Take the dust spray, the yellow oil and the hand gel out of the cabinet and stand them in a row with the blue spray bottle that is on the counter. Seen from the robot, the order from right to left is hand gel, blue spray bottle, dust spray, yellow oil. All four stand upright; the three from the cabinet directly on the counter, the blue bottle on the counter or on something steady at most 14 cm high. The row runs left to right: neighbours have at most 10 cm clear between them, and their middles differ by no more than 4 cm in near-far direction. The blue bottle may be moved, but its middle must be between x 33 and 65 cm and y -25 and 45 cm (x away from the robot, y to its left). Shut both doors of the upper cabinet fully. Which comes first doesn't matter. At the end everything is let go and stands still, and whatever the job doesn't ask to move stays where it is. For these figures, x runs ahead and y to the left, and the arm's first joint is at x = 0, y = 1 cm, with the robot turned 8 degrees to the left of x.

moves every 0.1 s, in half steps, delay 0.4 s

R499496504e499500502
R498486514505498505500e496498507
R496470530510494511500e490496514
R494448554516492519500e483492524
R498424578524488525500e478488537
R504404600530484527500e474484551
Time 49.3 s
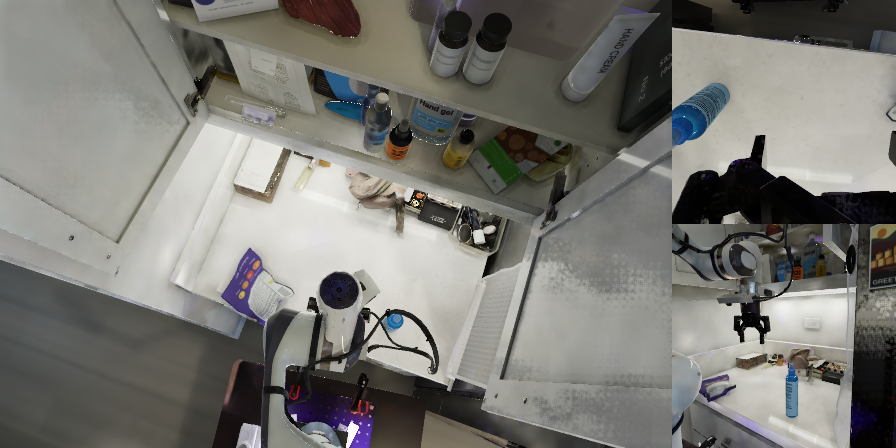C573 R501794282500600499402500519087e482714165

R510388619538480529500e473482563
R516372633547476527500e476480574
R526354644553474525500e481480580
R535338646560472522500e488480584
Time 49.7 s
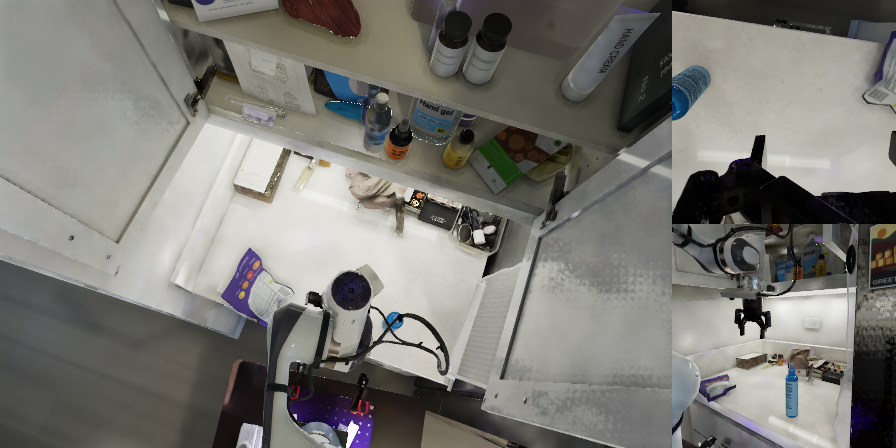C573 R499785290488599509402487514087e480713167

R547322647566470516500e495482588
R559312644572472511500e501482587
R569304637575474506500e510484587
R576300624577476500500e517488583
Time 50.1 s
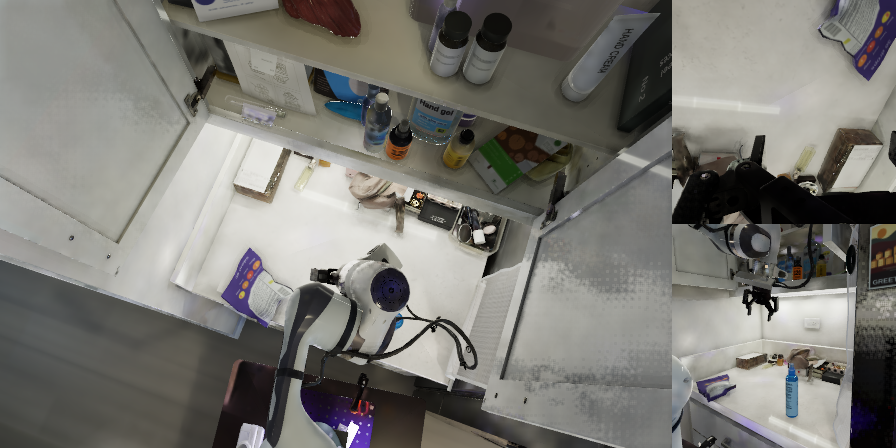C573 R501765307472591532404471498087e477711174

R583300609576478494500e523490577
R585306593573482489500e526492571
R583318578570486486500e529494564
R577334562564490484500e529496555
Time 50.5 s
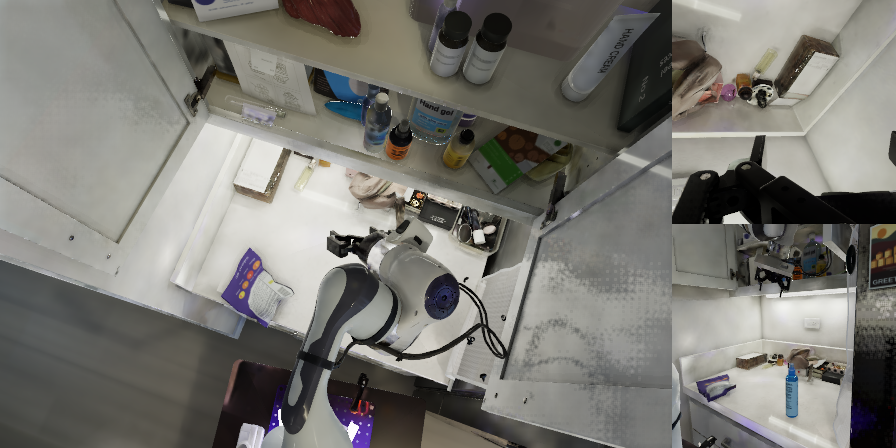C573 R509736326461571559408470475087e476709184

R568358547556492484500e529496545
R555386535543494487500e526498536
R538418527530496489500e521498529
R523448523519498493500e515500521
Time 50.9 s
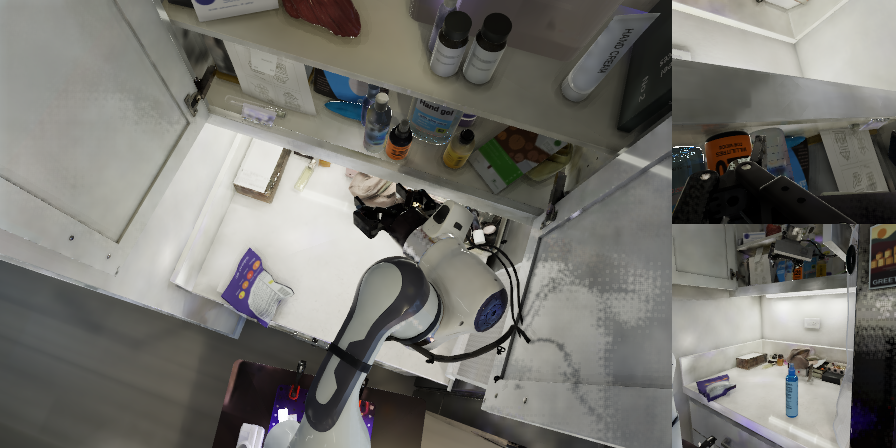C573 R521709336458548577409486460087e478708192

R512470518512498493500
R507480514510498494500
R507484512507500496500
R508484510507500498500
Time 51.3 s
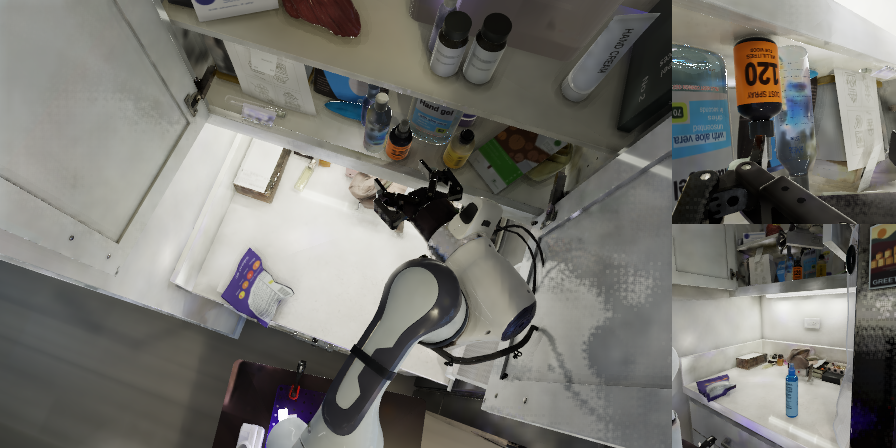C573 R527697339459537583410496457087e481708195

R508484510507500498500
R506488510505500497500
R504492507
R503496505
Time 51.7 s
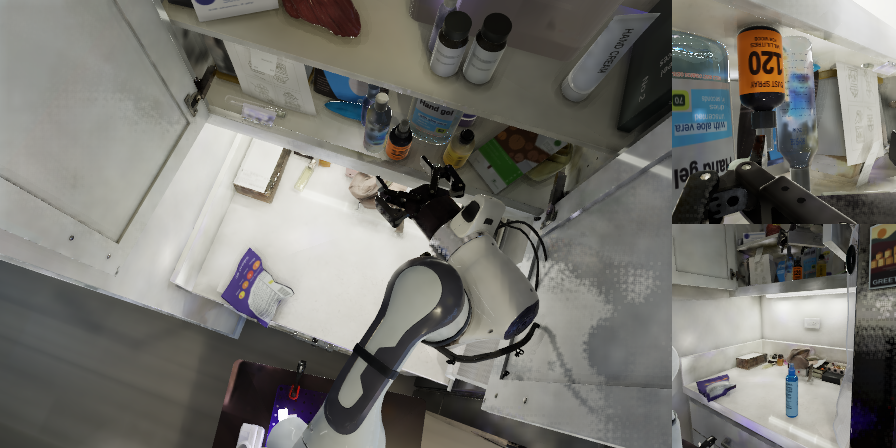C573 R527696339459536584410498457087e481708196

hold
hold
hold
hold
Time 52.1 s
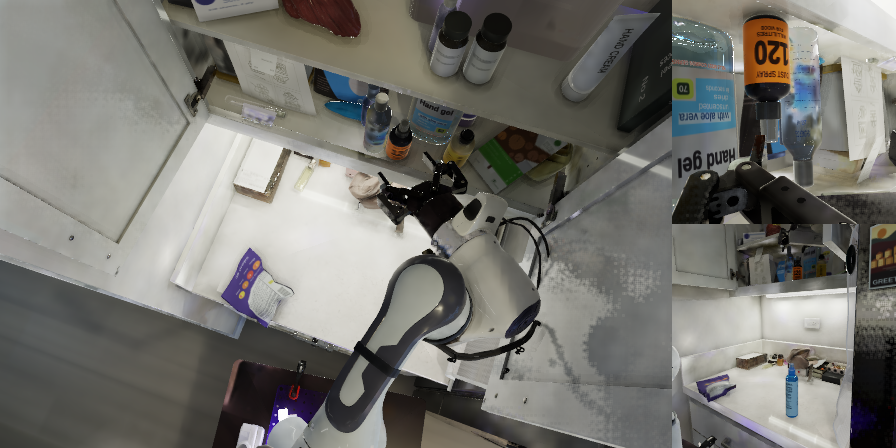C573 R528694340459535584410500457087e482708197

R509506521500500500460
R517514544500498500460
R526520565500498500460
R530522572500498500467
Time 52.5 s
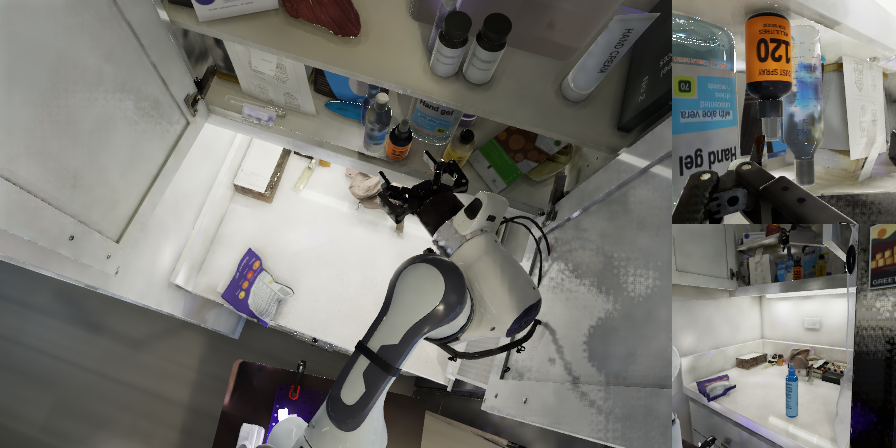C573 R528694341459535585410500457087e483708198

R527518561500498500477
R517514554498494499486
R506510545497492497500
R499508541497492497500
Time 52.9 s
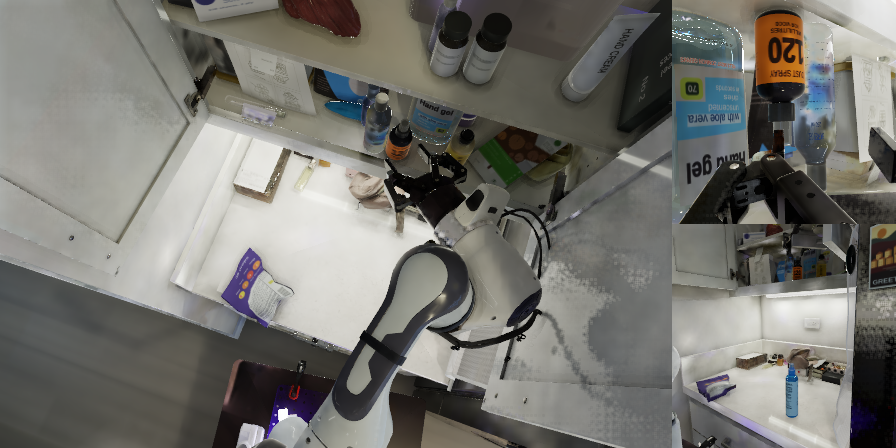C573 R531696347459533585410500457053e486708201

R496506532497494495500
R491508527497494497500
R488508522497494495500
R486508521497494495500
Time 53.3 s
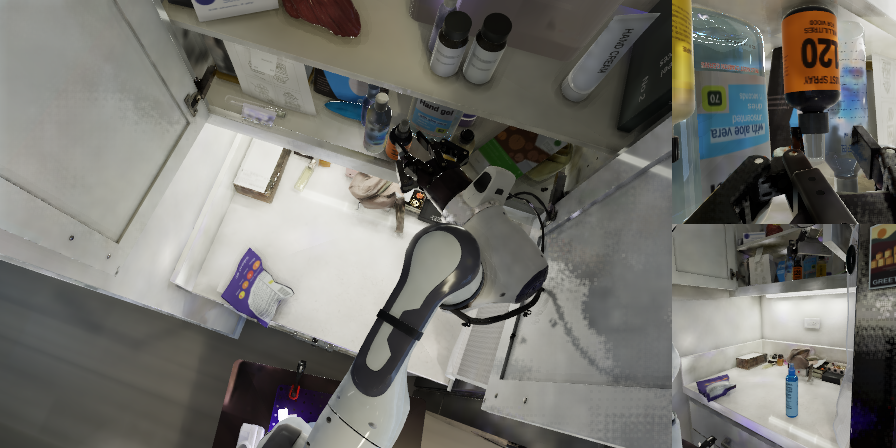C573 R533698354457532584411499454040e492709206

R486510521495492495500
R486510521495492497500
R486512521495492497500
R488512515495494497500
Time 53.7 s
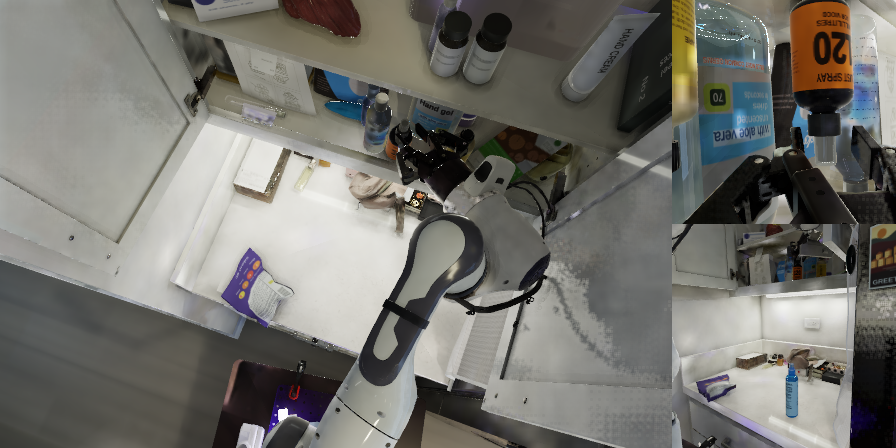C573 R533698358455532583412499452040e495709209

R488510507495496497500
R489510503495496497500
R490508499495496497500
R490510499495496497500
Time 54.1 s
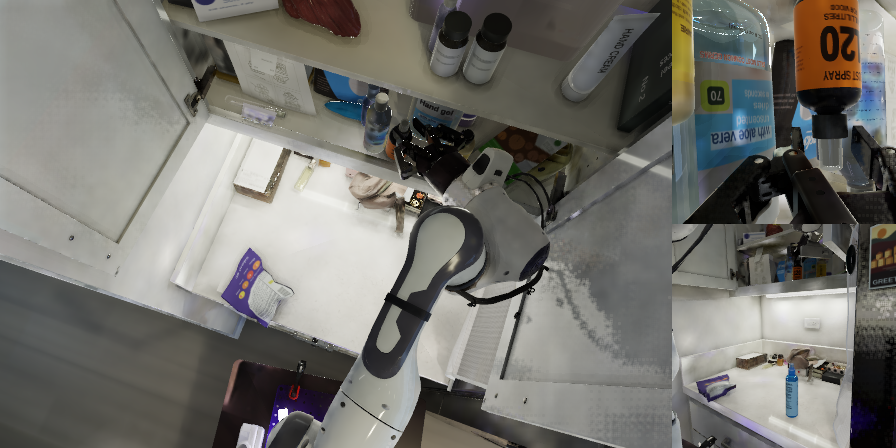C573 R532698361453532582413500450040e497710211

R490510499495496497500
R490510499
R494506498
R499504496
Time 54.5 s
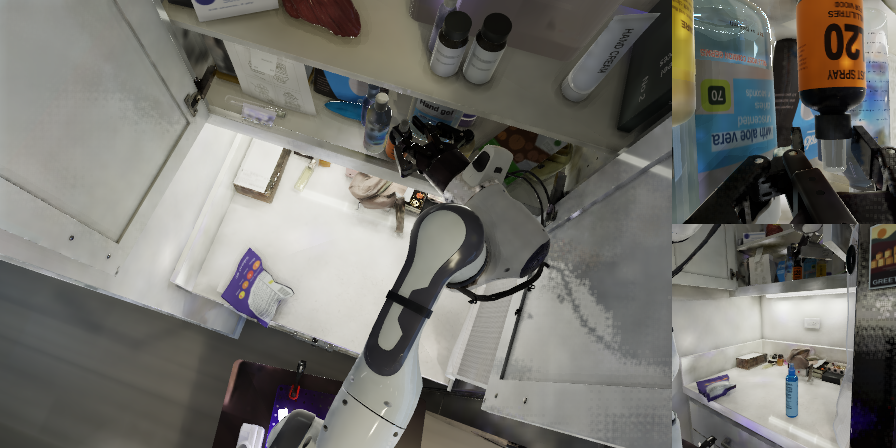C573 R532698361453532582413500450040e498710212

R501500496
R501500496
hold
hold
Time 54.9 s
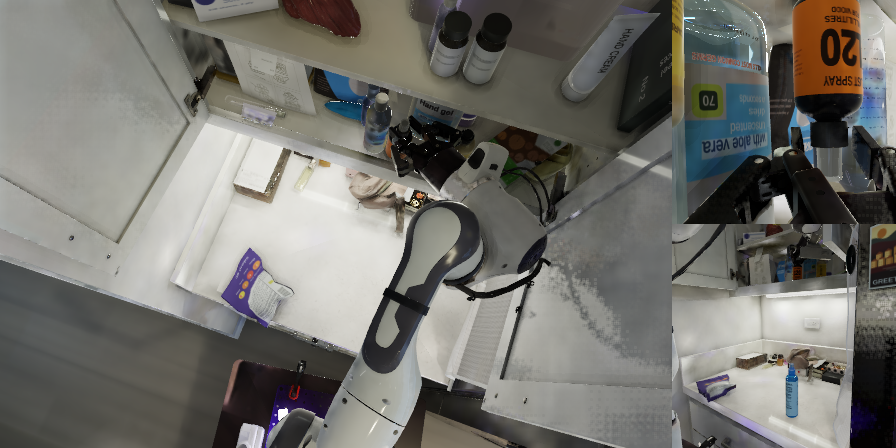C573 R530699361452534581414501448040e498710212

hold
hold
hold
hold
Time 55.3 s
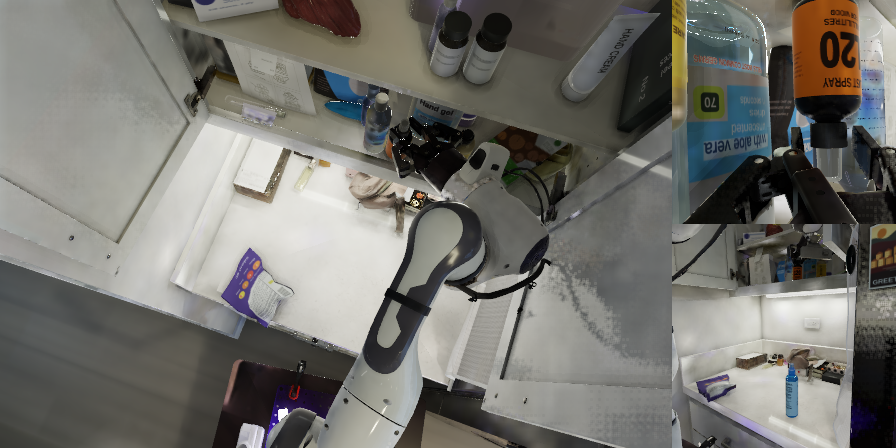C573 R531699361452534580414501448040e498710212

R501500498500502500460
R501500498500502500460
R501500498500502500464
R501500498500500500473
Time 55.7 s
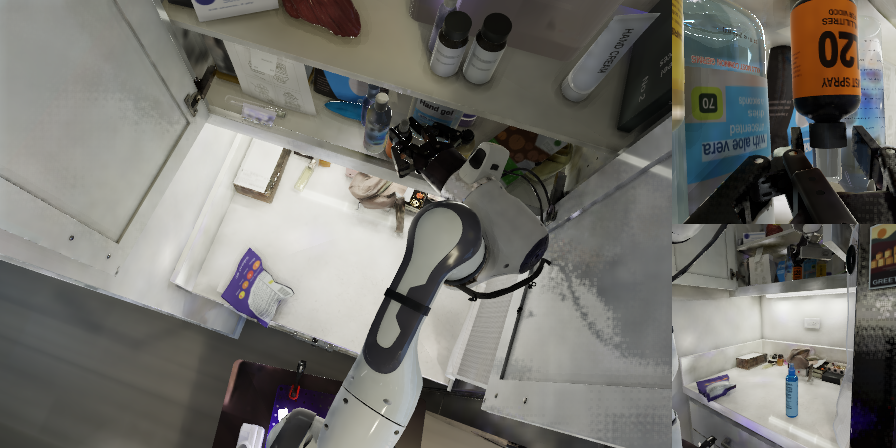C573 R530699361452534580414500448040e498710212

R501500498500500500474
R501500498500500500474
hold
hold
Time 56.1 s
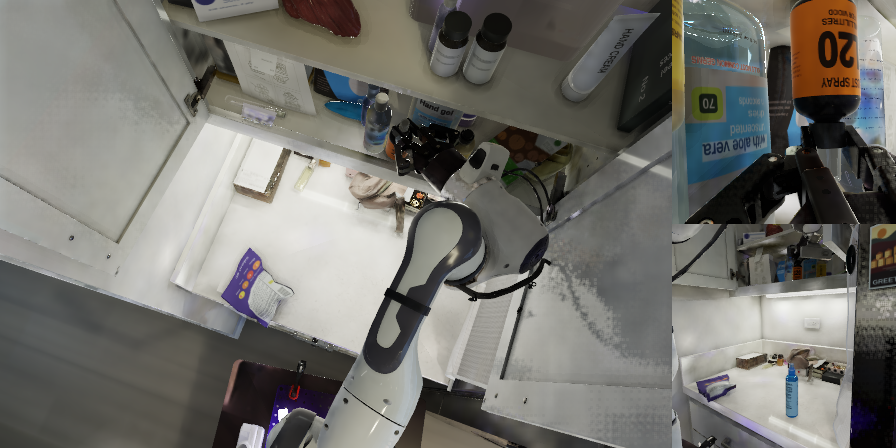C573 R531699361452534580414500449025e498710212

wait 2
R500486500
R500472500
R500472500
R498476499
R499486502
R499492504
R499494504
R499494504
R501494504
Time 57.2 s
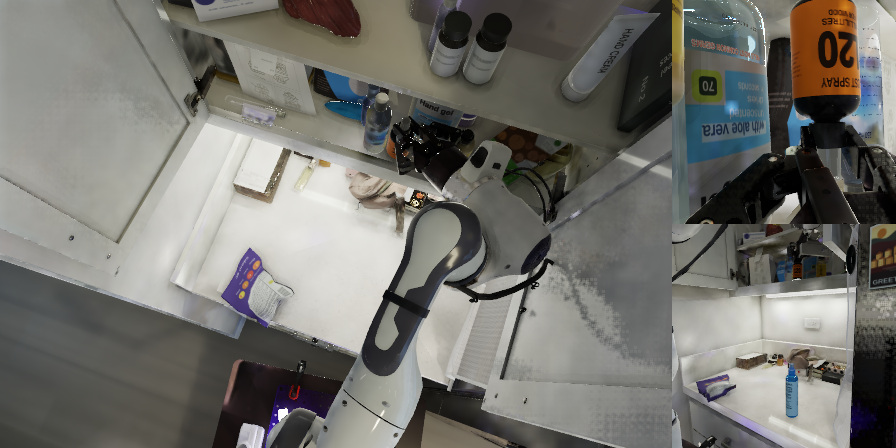C573 R531697360452535581414500449025e498710212

R501496504
R501498504
R501498504
hold
hold
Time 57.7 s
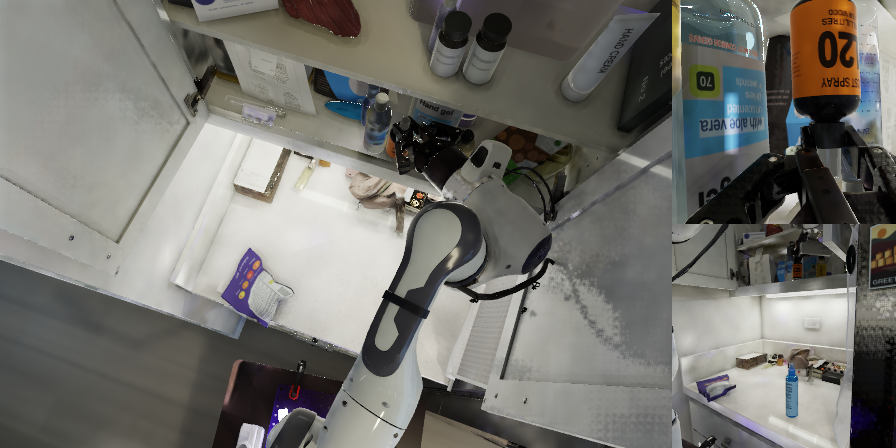C573 R530696360452535581414500449025e499710213

hold
hold
hold
hold
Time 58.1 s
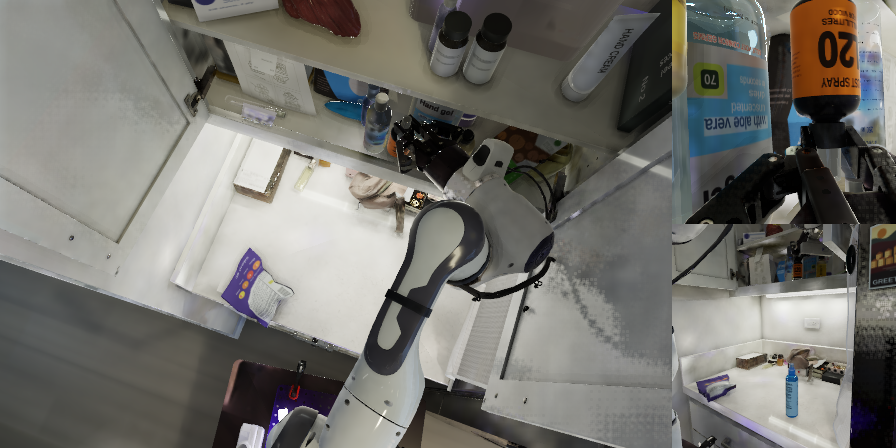C573 R531696361452534580414500448025e499711213

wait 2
R489502470
R480502443
R479502439
R474502419
R472506403
R469510399
R466534402504500499490
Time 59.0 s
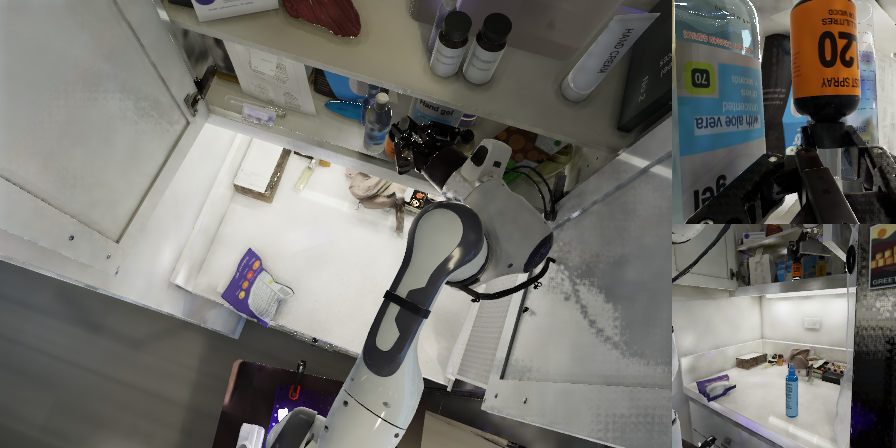C573 R529695358451535580415499448025e497710211

R460556411504496499490
R461570423506494500490
R466584448506492500490
R470594465506490500490
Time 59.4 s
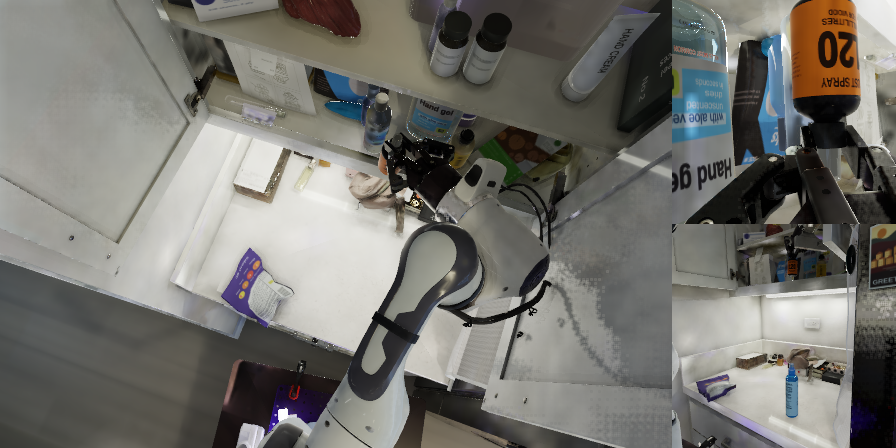C573 R525695348450536579415498447025e490708204

R472600480506488500490
R479574486508490500490
R477572492508490500490
R474574495508488500490
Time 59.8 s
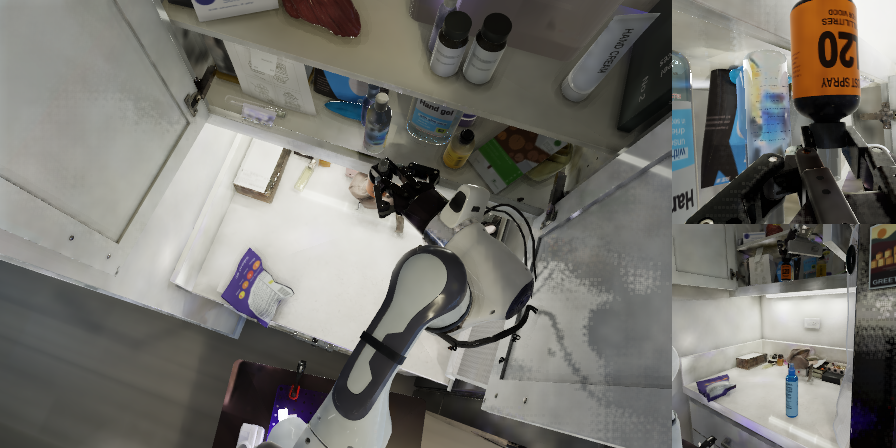C573 R519705341447537576417498444025e483708198

R469584498508486500490
R478566498508490500490
R477568502510488501490
R476572504510488501490
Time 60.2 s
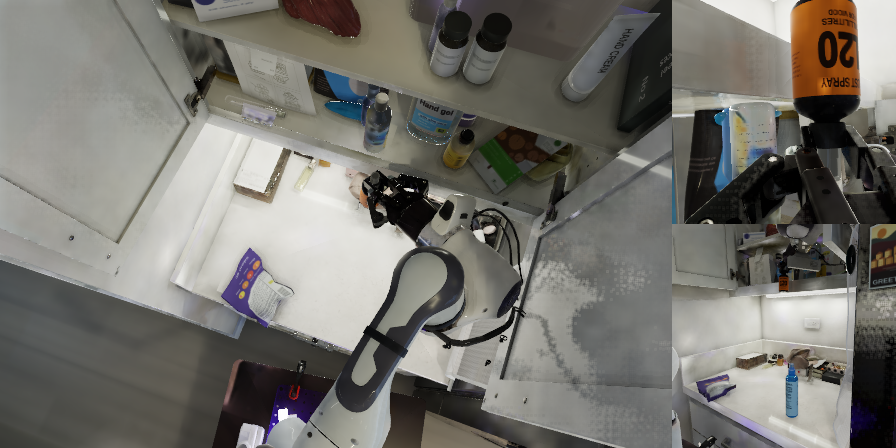C573 R516717341443537573421498439025e483708198

R474584505510486501490
R480566505508490502490
R478570504508490502490
R478572504508488502490
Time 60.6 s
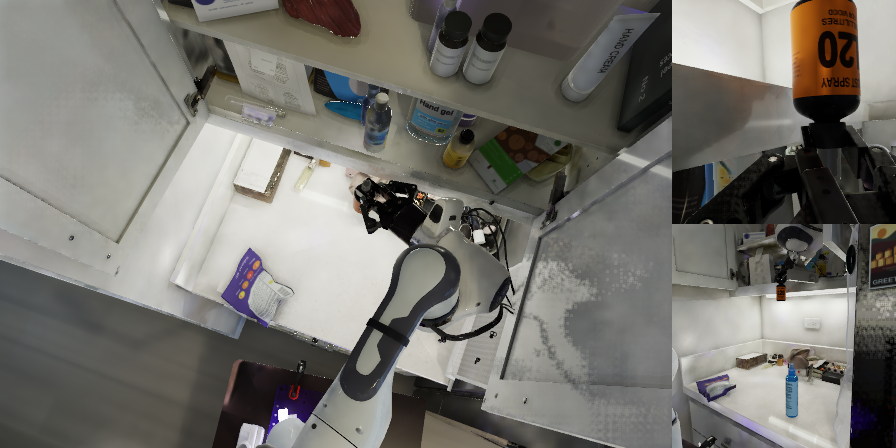C573 R513727341439537570424498435025e483708198

R474582505508488500490
R478564504510490503490
R478568506510490503490
R478572506510490503490
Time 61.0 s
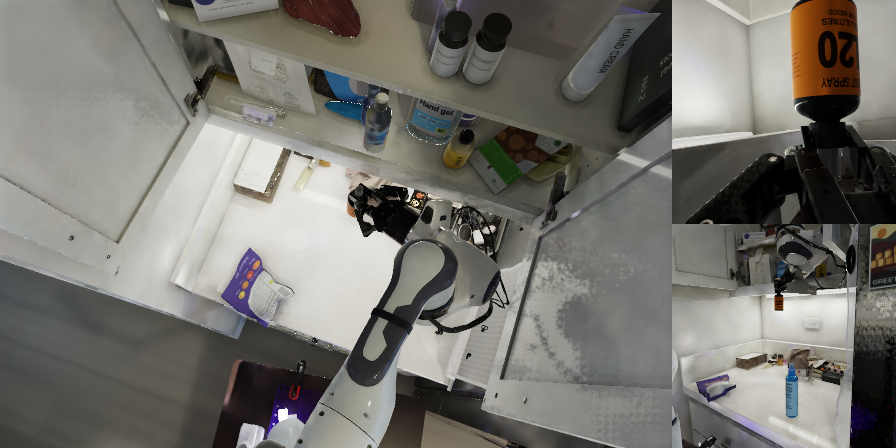C573 R509739342434537565429498430025e486708201

R473584507508490500490
R480566505508494500490
R480568507508494500490
R479572509508494500490
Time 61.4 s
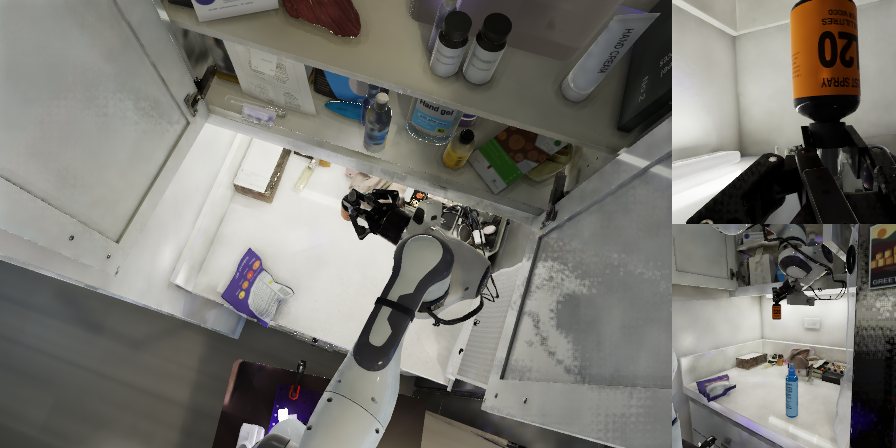C573 R506750344430537561434498425025e488708204

R477584510508494500490
R483568510508496500490
R482574512508498500490
R482578514508498500490
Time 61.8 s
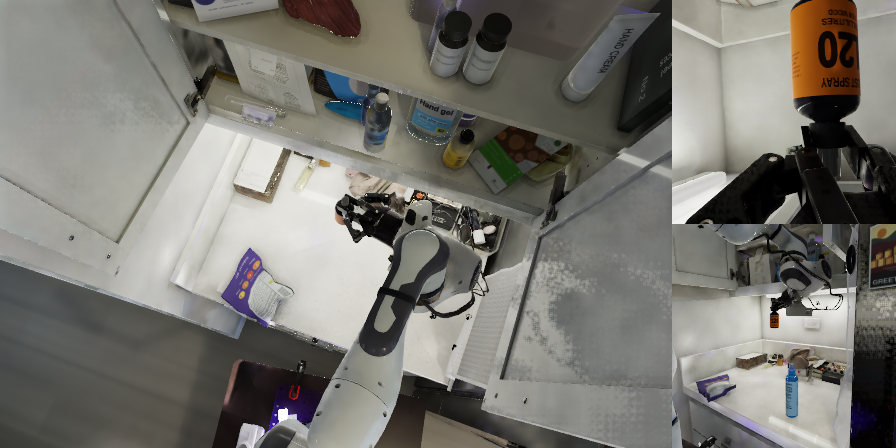C573 R502761344426537557438497421025e492709207

R477588515509496498490
R482570512509498498490
R482574514508500500490
R480578513509500498490
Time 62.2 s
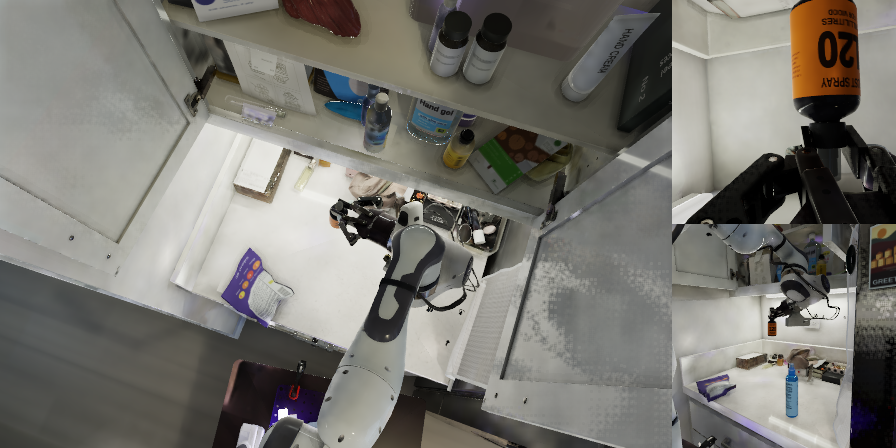C573 R499772345423536553443497418025e495710211

R476588512507498498490
R481570509507500498490
R481574509506500500490
R480580511507500498490
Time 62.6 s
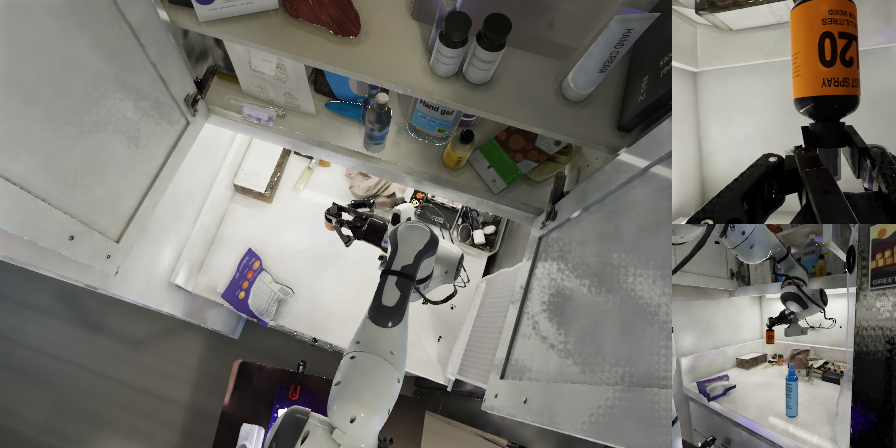C573 R495782347421535550446497416025e499711216

R476590512507500498490
R481572509507500498490
R479576509507500498490
R480578511507500498490
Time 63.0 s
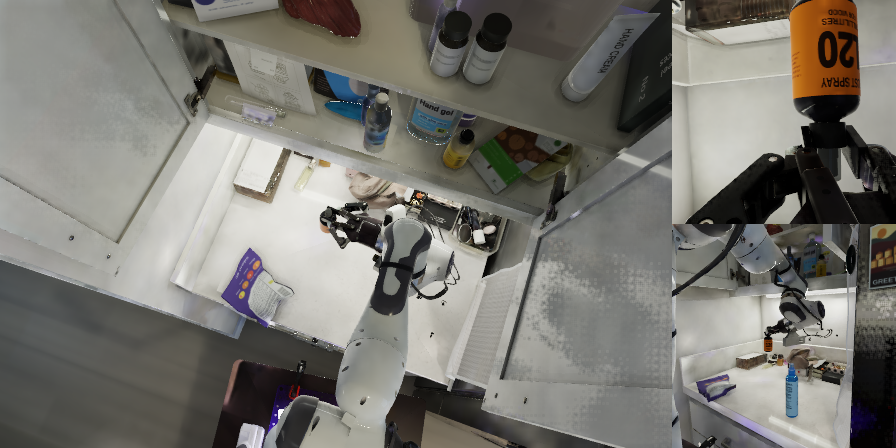C573 R492793348419535547449497414025e503713220

R478588513507500498490
R482568512507500498490
R484574512506502500490
R488574513507502498490
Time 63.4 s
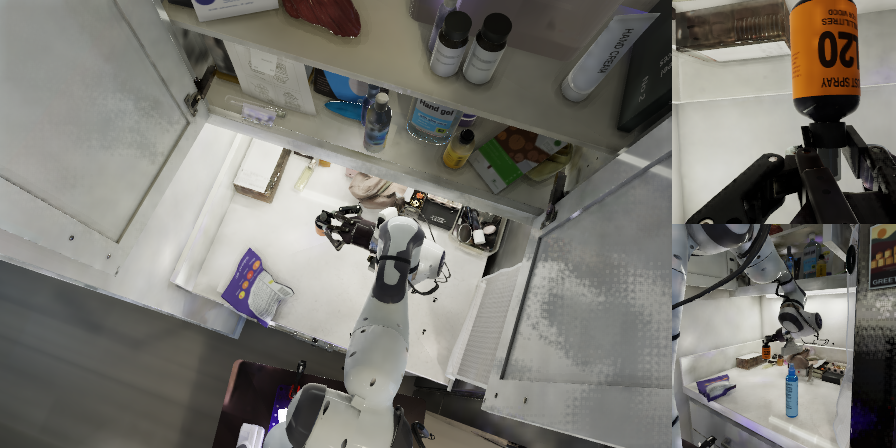C573 R488804349418535545451497413025e506716226

R490578514507502498490
R493558512507502498490
R497552512507504498490
R501546511507504498490
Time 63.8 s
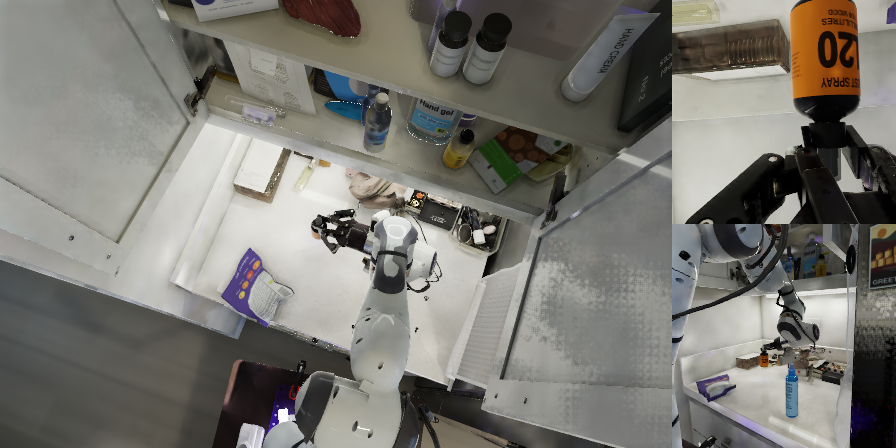C573 R485816350417535543453497412025e510720231

R502542509507504498490
R502538507507504498490
R502534507507504498490
R502524507507506496490
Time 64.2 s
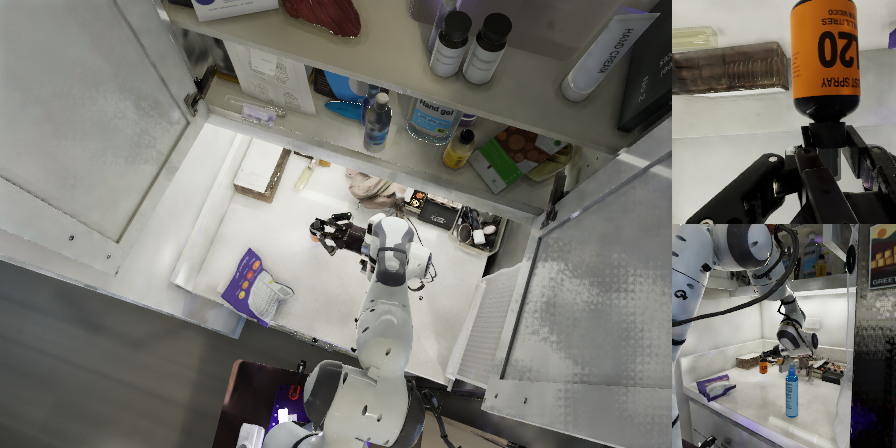C573 R484824350416535542454497411025e513723235

R503522505507506496490
R503522505507506496490
R501522502505504497490
R501524502505504497490
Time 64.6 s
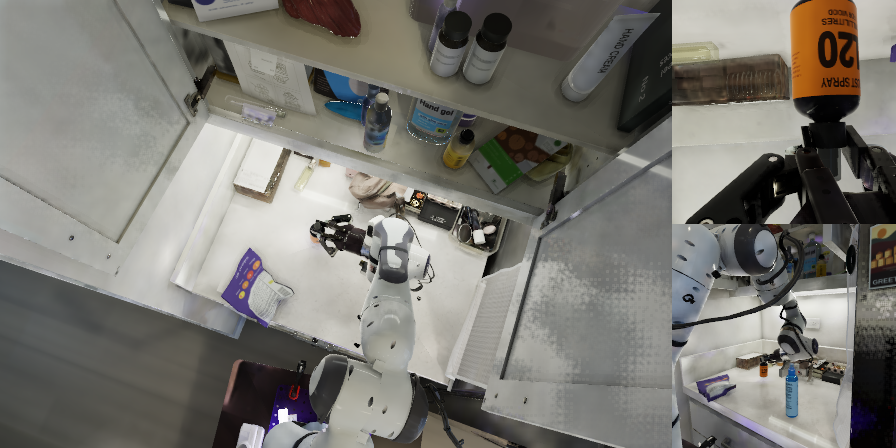C573 R484829351416534542454497411025e515726238

R501524504505504497490
R501518502505504495490
R503514503505504495490
R503508503505504495490
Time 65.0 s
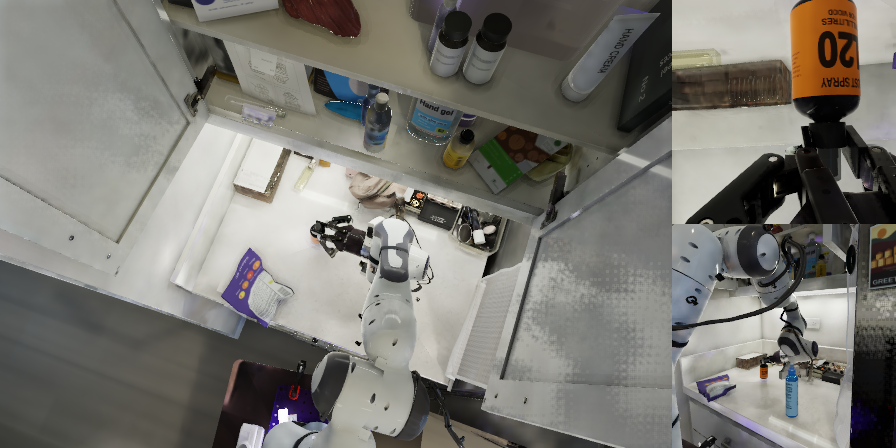C573 R484831351416534542454497411025e516727239

R503506503505504495490
R502508501505504495490
R502508501505504495490
R501506498505504497490
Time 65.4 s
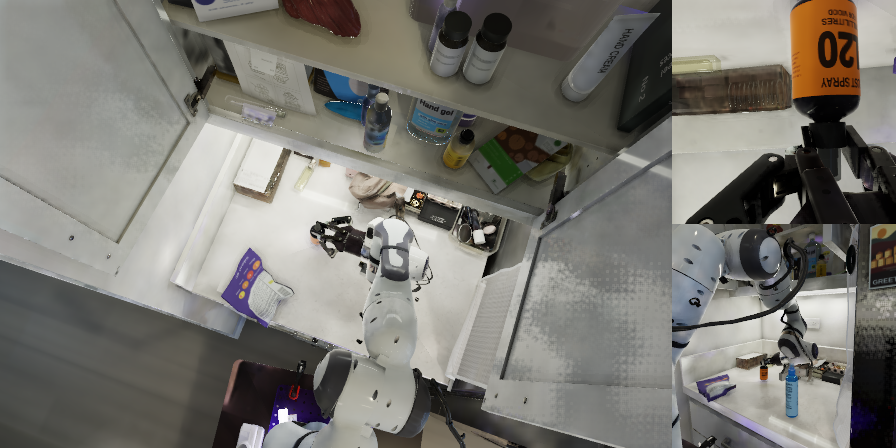C573 R484832351416534542454497411025e516728239

R499506496
R500504494
R500502494
R500500494
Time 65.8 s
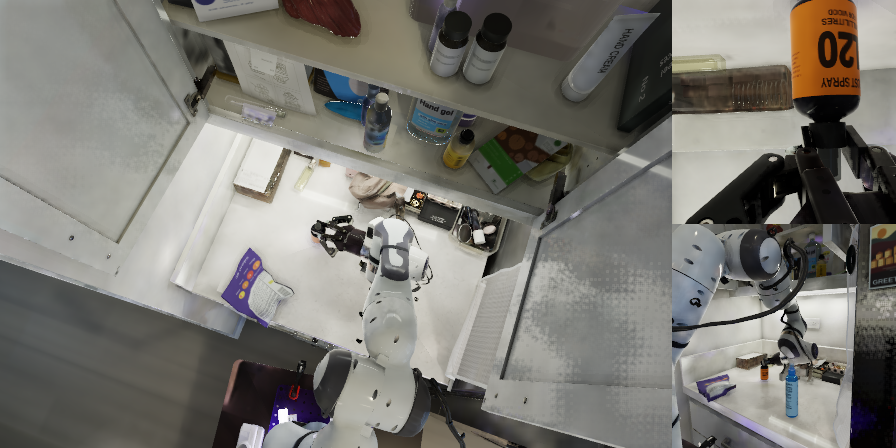C573 R484833352417534544453499412025e516728240

R500500494
R500500494
R500500494499500498524
R500500494499500498524
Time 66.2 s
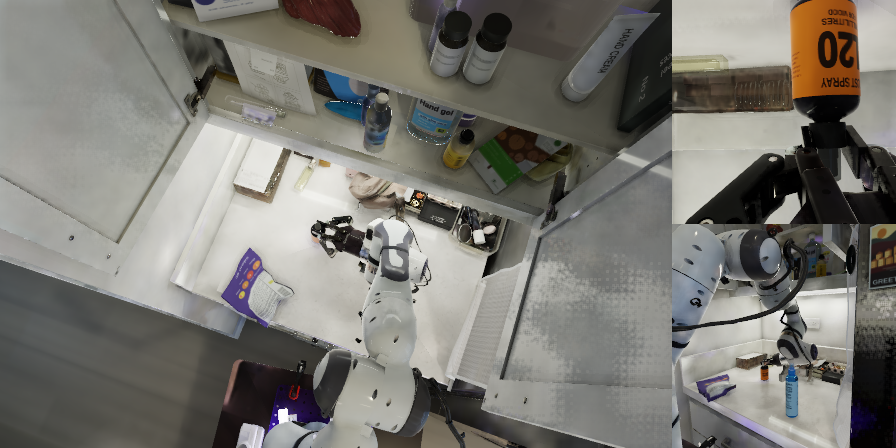C573 R484833352417533545452500412025e516728240

R501500496499500498524
R501498498498500499517
R500496500500500500507
hold
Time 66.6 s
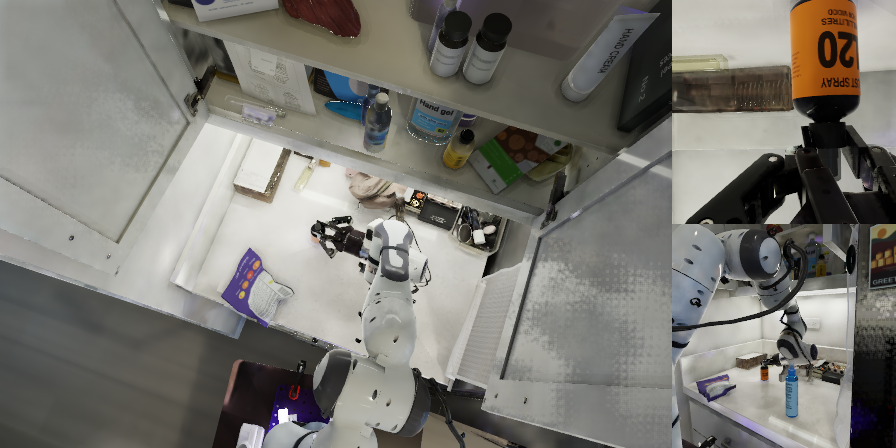C573 R484834351417534545452500412033e516728240

hold
hold
hold
hold
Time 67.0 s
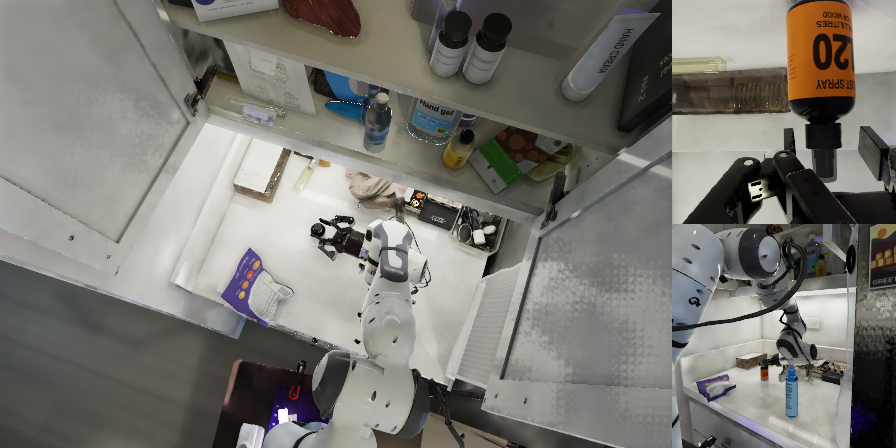C573 R484833351418534545452500412050e515727239

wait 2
R514470493
R528438487498502499500
R547398478496510499500
R561368467494516500500
R568352456490526499500
R569346450486536496500
R567348450485542496500
R565352449485548496500
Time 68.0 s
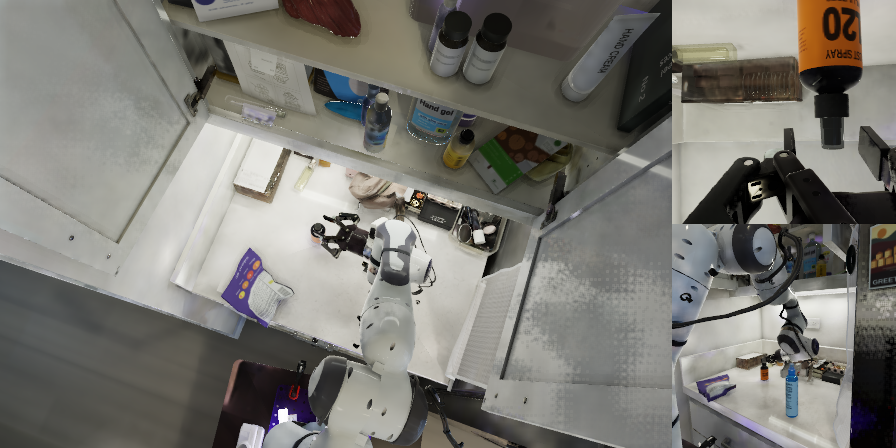C573 R490824351420536549448501414050e512722233

R567360452483550493500
R569366452483552493500
R570368455483552495500
R572368457483552495500
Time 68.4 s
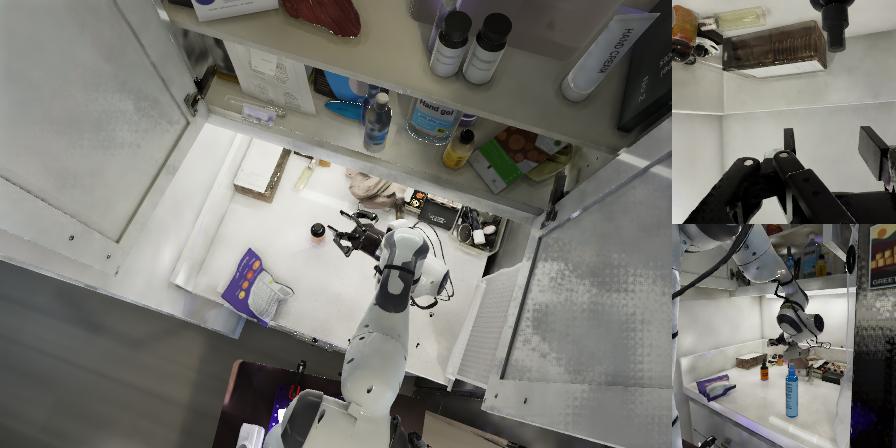C573 R501800347432540561433498426050e500712217

R575372458483550495500
R577374459481550493500
R578376463481548493500
R579374469483546493500
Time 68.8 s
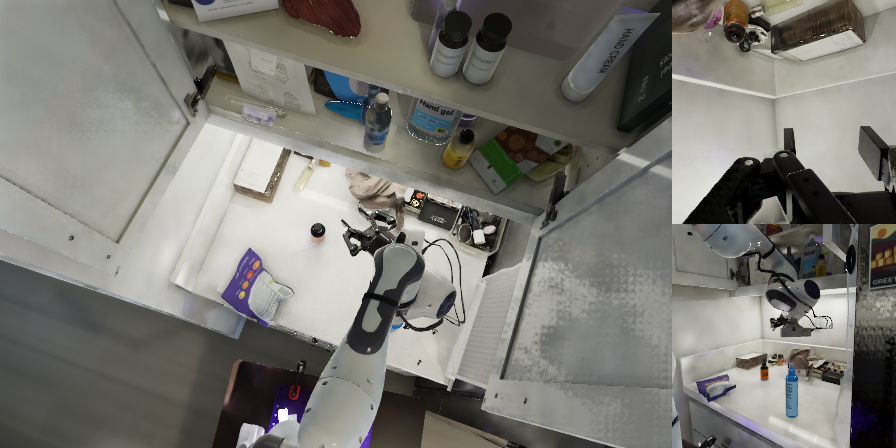C573 R512778343451547574416496446050e484708201

R578372478485542494500
R580372486485540496500
R583372493485538496500
R585372500485536496500
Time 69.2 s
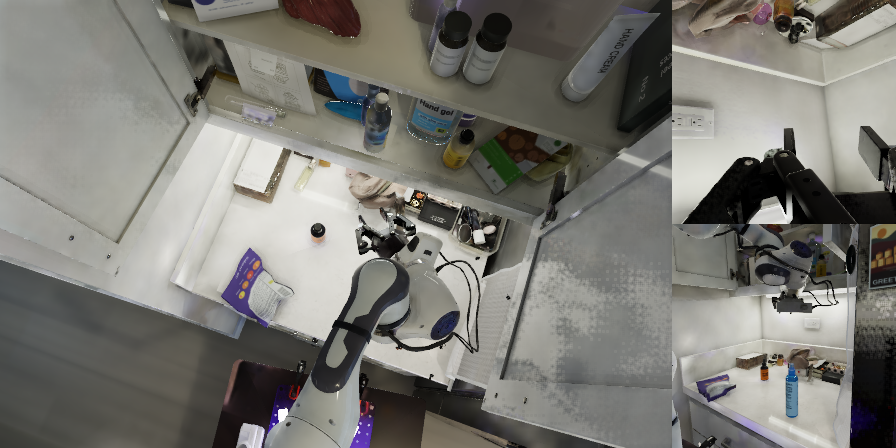C573 R523757337472553580405496469050e472709190

R586372504486530498500
R585372506485526500500
R587372509487522501500
R591370514487518503500
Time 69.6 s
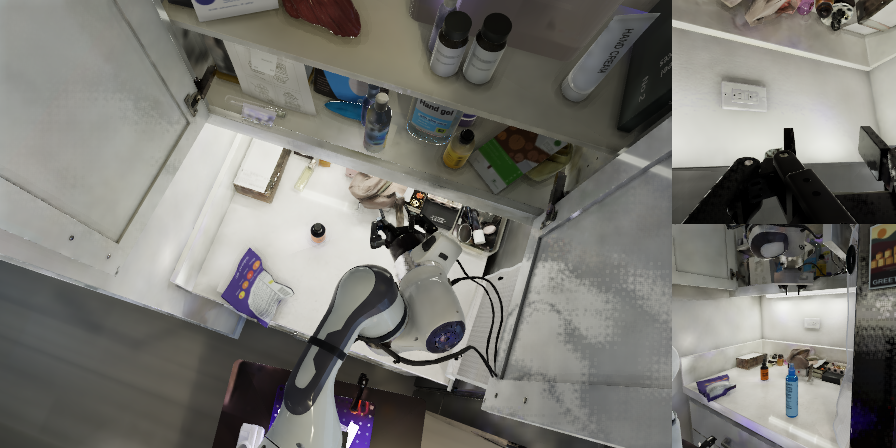C573 R533736333490558581401499489050e466710188

R594372521489514503500
R599370526489510503500
R596382530490506506500
R591392531492502506500
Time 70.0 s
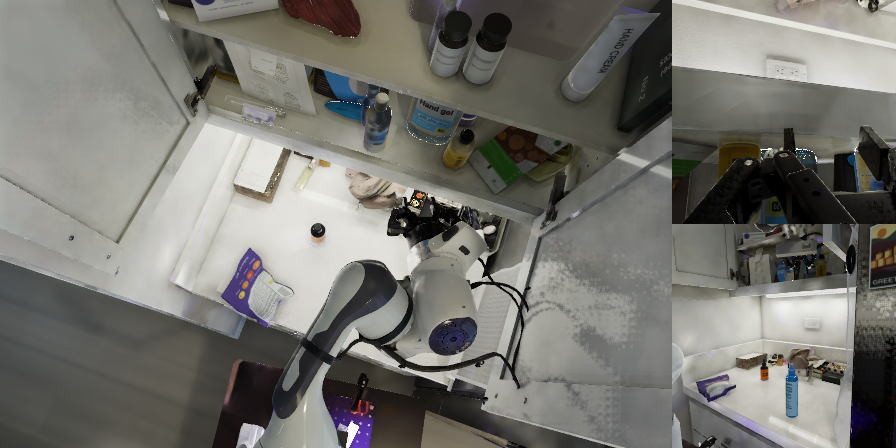C573 R543715331503561580400501503050e467710192

R574430526494500507500
R556462521494500507500
R540488515494500507500
R528500510495500505500
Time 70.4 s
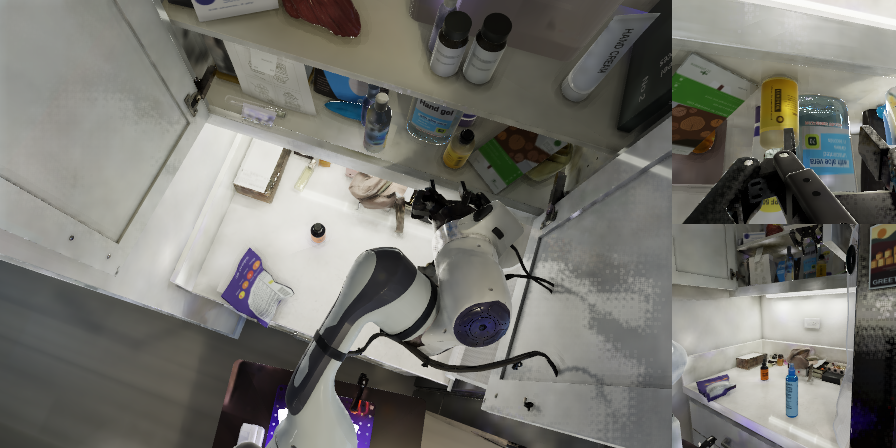C573 R553696332507563578400503507050e476708199

R523504506495502505500
R522506504495502505500
R518504503
R514500502
